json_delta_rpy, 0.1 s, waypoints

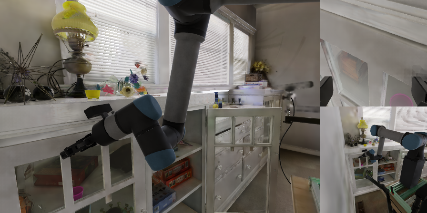R 697 343 239, 80 36 -47, 41 -91 0, 85. Camera 193 554 421, 61 -79 -11, -79 -61 -2

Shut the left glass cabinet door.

{"arm": {"position": {"x": 5.4, "y": -2.8, "z": -1.0}, "rotation": {"roll": -0.1, "pitch": -0.1, "yaw": 0.1}}}
